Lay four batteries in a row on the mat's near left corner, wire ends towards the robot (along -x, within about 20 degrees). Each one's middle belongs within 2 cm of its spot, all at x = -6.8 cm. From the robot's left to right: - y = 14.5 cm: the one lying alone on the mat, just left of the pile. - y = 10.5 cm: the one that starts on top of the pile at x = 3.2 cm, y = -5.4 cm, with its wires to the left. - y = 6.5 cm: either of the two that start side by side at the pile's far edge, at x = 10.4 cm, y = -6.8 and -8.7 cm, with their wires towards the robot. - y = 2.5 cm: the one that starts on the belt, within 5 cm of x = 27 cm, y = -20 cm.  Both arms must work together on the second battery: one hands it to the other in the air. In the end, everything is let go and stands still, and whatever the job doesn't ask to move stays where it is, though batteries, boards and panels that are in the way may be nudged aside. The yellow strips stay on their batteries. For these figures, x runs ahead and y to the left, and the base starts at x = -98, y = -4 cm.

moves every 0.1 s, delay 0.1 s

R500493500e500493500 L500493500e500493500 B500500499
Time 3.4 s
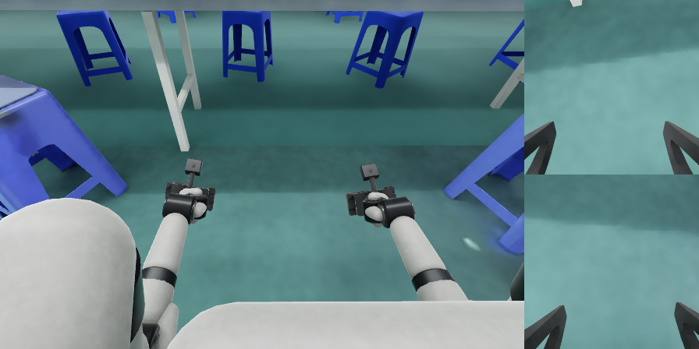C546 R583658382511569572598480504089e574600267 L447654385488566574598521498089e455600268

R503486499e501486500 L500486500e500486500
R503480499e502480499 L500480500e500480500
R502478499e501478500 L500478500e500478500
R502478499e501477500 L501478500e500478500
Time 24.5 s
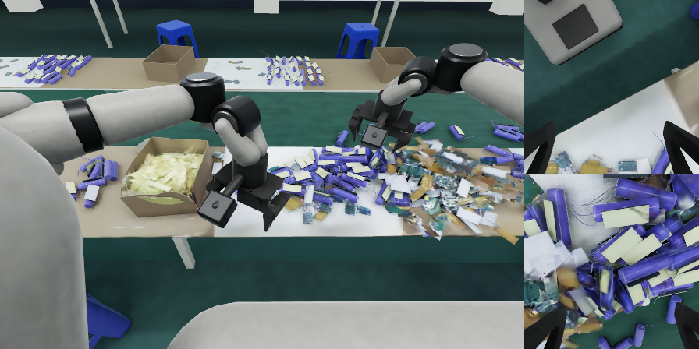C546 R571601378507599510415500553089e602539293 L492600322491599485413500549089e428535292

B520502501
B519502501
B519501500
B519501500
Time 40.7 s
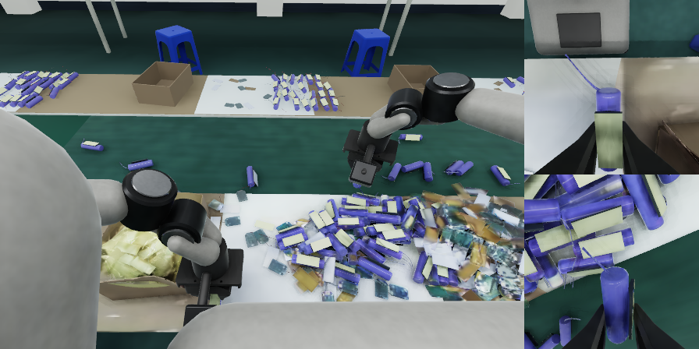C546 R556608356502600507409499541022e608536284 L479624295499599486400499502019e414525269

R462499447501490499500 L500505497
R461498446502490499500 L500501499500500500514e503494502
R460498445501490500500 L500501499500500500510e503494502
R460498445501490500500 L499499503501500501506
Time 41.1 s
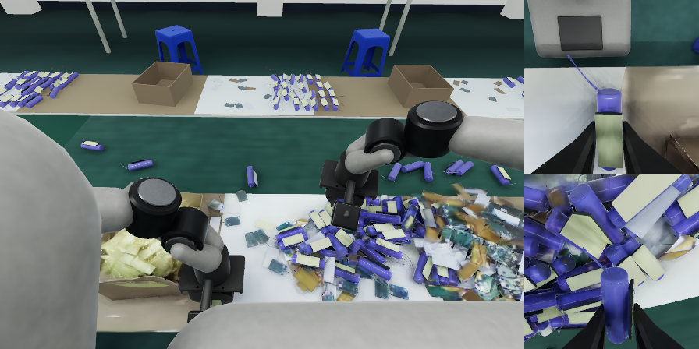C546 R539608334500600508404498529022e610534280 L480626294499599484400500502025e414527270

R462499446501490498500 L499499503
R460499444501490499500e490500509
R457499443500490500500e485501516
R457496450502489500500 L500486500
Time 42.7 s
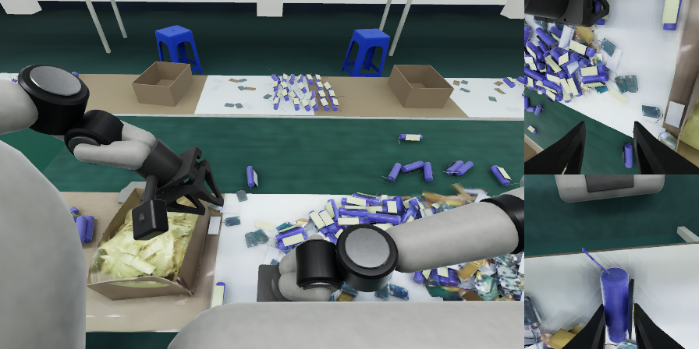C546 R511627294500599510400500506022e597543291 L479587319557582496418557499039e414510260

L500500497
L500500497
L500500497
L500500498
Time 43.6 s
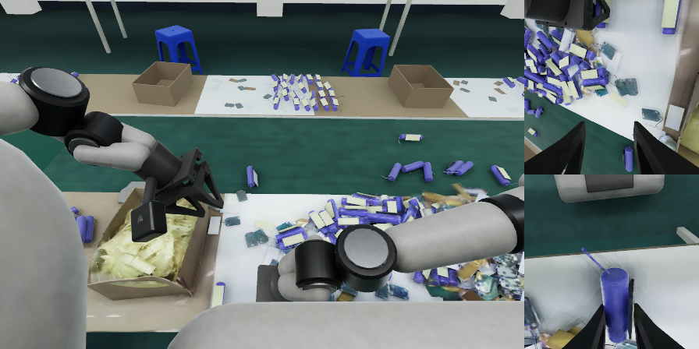C546 R511627294500599510400500505024e596543291 L479587318557582495418557499039e414511260

R500499501500500500508
hold
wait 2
R500485500
R500472500
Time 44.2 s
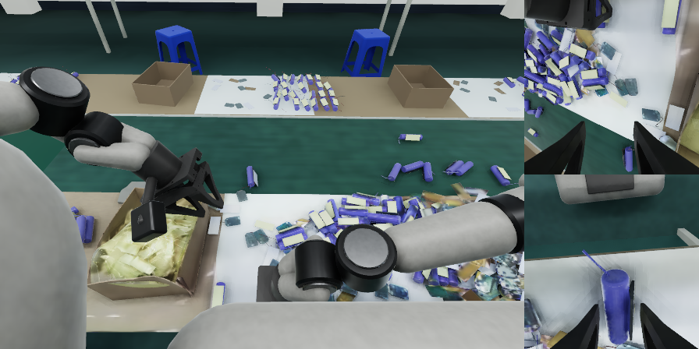C546 R511626294500600510400500506033e596542291 L479587318557582495418557499039e414511260

R500460502500502501500
R505460504500504499500e505466497
R510471510499514500500e506469495
R513480519499523501500
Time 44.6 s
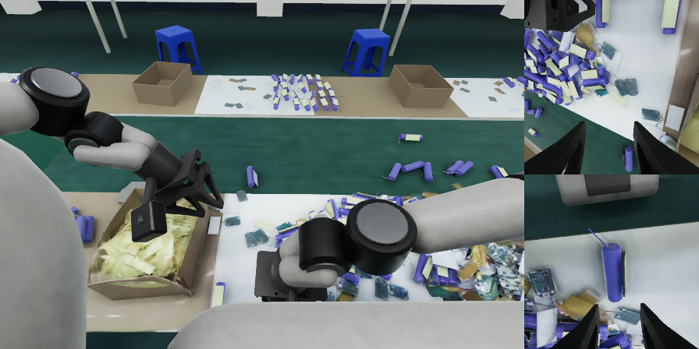C546 R511613294500600509401499510033e598535290 L479587318557582495418557499039e414511260

R517490523498531501500
R517493522497534502500
R517496520496534502500e505495496
R519497520496534502500e503493498
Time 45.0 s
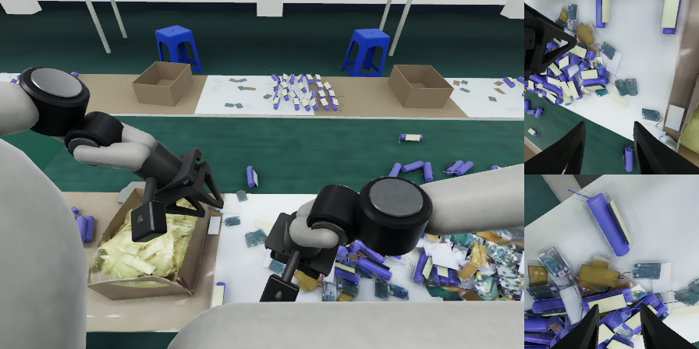C546 R517609304501600506414498551033e601532288 L479587318557582495418557499039e414511260

R517495525498534502500
R518495527498534502500
R514498518497527501500
R512501511497521501500
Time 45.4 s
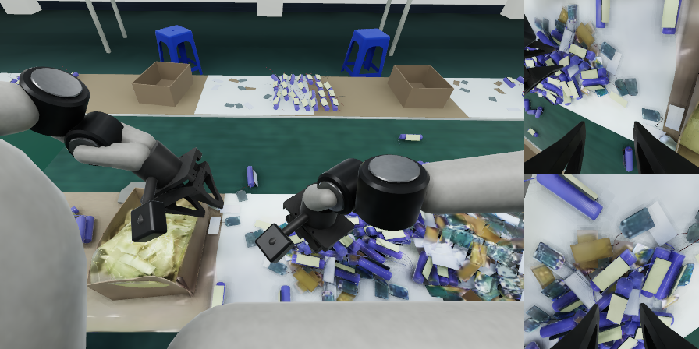C546 R523607314500600502446498584033e602532288 L479587318557582495418557499039e414511260

R505500505498510501500e499498501
R502501500499503500500e499494501
R501500500
R499497502
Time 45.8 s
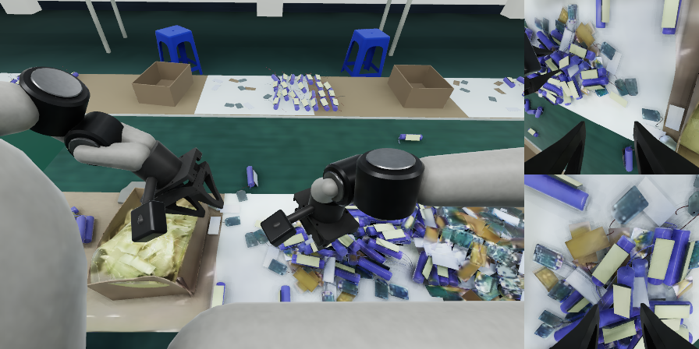C546 R526608315500600499459501591033e602533288 L479587318557582495418557499039e414511260

R499498502
R500498502
R500498501
hold
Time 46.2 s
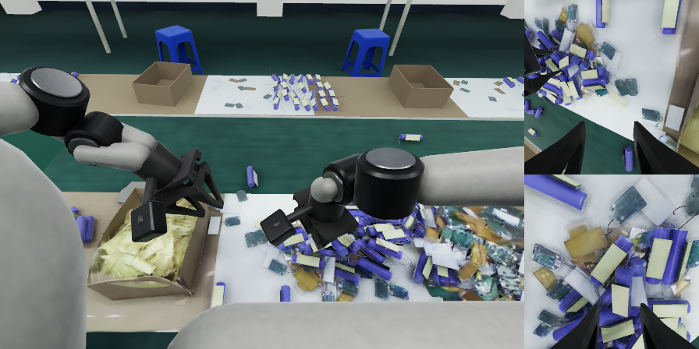C546 R526608316500600500458501591033e602533288 L479587318557582495418557499039e414511260

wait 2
R502510504500499501500
R503521508500498501500
R504527505
R502525502
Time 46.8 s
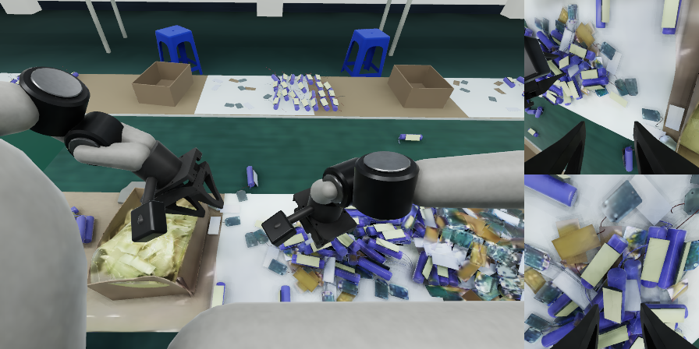C546 R527612319500600501457499590033e602534288 L479587318557582495418557499039e414511260

R499517498e496503504
R498512497e495499504
R498505498499499500495
R498499501500499500495
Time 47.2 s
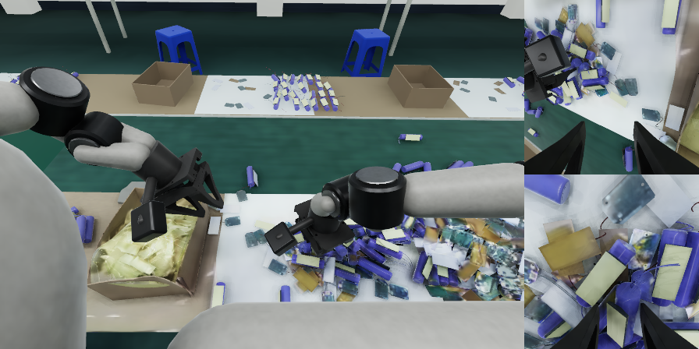C546 R528619318500600500457500590033e601537288 L479587318557582495418557499039e414511260

R499499499499499500491
R499499499499499500491
R500500499499500500491
R500499499499500500491
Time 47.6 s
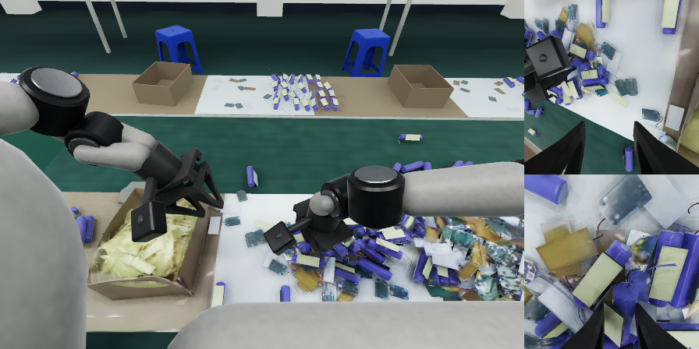C546 R527619318500600500457500590025e601537289 L479587318557582495418557499039e414511260

R500499499499500500495
R500499500500500500495
R499485500500500500495
R500470500500500500505
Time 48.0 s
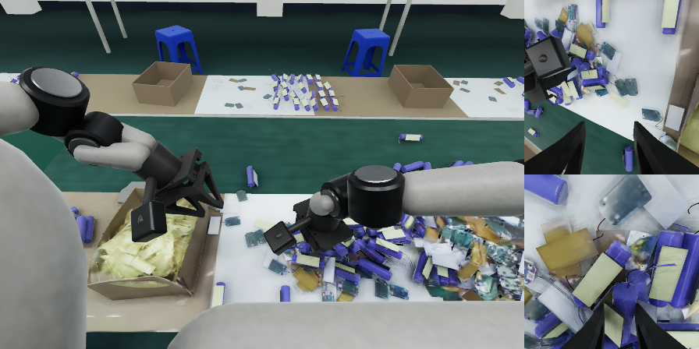C546 R527619318500600500457500590024e602536288 L479587318557582495418557499039e414511260

R497463500504493505500
R498469499507488508500
R497480497510480513500 L506499501500499499500
R494485498513475517500e520470462 L513499503500499497500
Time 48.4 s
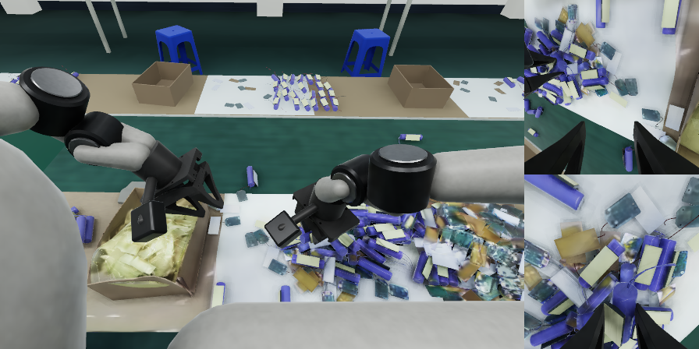C546 R524607317490599504444491583024e606529283 L479587318557582495418557499039e414511261

R496487499514474519500e516469463 L525499506500499495500
R497487498514474518500 L533499508499498493500
R497486502515475518500 L540499508498498492500
R496488499514474518500 L543500508498498492500
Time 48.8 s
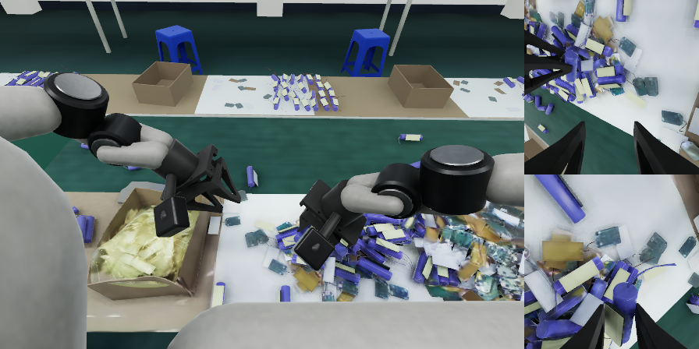C546 R520602316459590513424459551024e612520271 L489587321563578495422563498039e414514265

R495489498514474519500 L541501508498498492500
R494490496513474519500e499499502 L537501507499499492500
R495492496510479515500e497500507 L529500505499499494500
R495493498508483511500 L522499506499498496500
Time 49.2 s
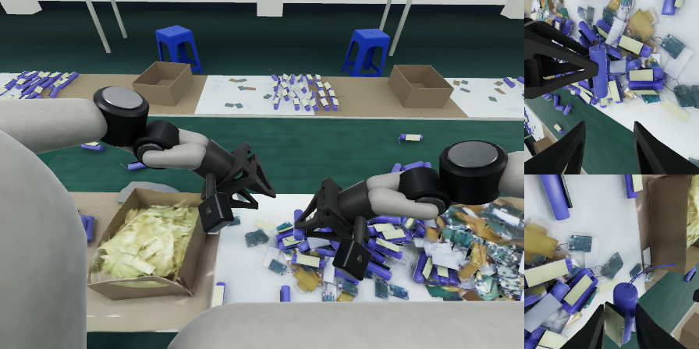C546 R518598315433574509427433513024e613519268 L504587324571571495429571496039e416519272

R493493497505490507500 L511499505
R498497500502497502500 L503500503
L499500502
L499499502
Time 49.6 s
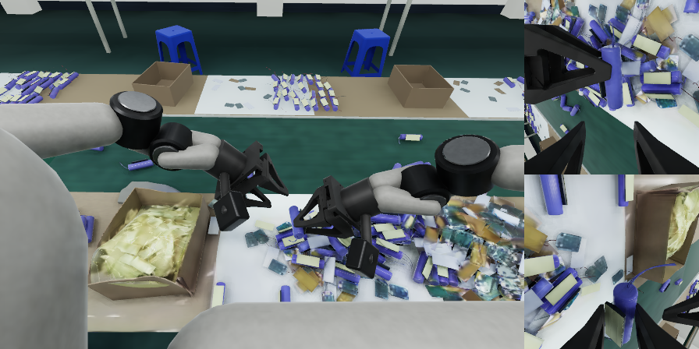C546 R517595316427568506431427500024e612520270 L508587325573568495432573495039e417522275

L499499502
hold
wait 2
L508508498497499499500
L516517496494498499500
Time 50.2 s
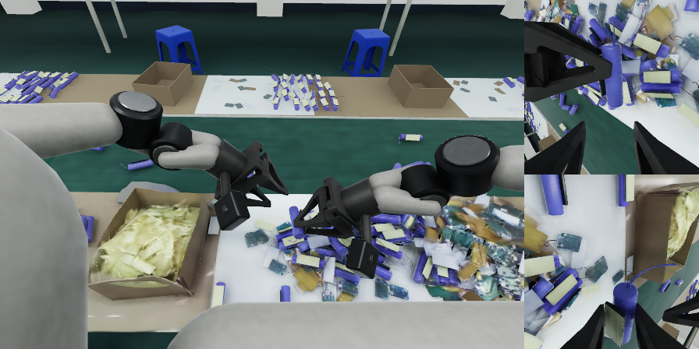C546 R517596315427569506431427500024e612520270 L508588325573568495431573494039e417522275

L520521494494498499500
L520518493497500499500
L513511497
L509508497
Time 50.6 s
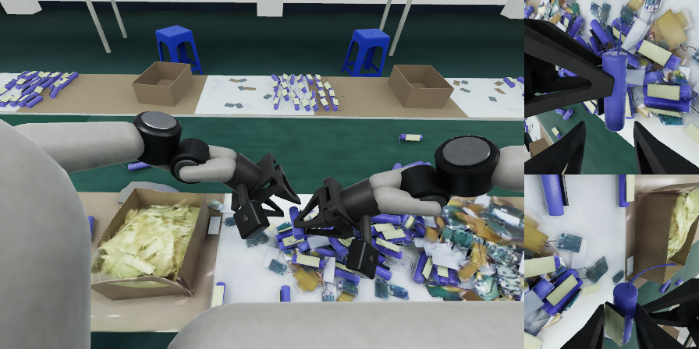C546 R517596315427569505431427500024e612520270 L515594324574567493433573488039e418527279

L503505499500500501495
L501503499500500501495
L499502499500500501491
L500501499500501500491
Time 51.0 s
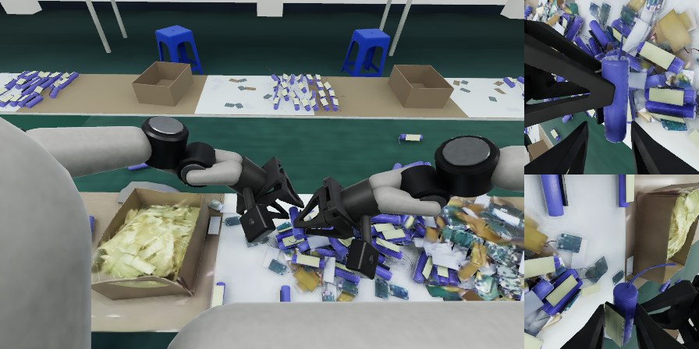C546 R517596315427568505431427500024e612520270 L516596324574567494433573488034e419529280

L500501499500501500491
L500500498500501500491
L501499499500500500491
L501498498500500500491
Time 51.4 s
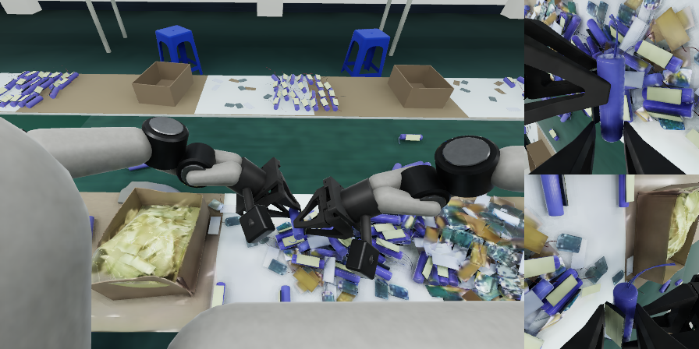C546 R517596315427569505431427500024e612520270 L516596324573568494432572488023e419529280

L500499498500501500495
L501498499500501499492
L501498500500500499495
L501497500500500499495
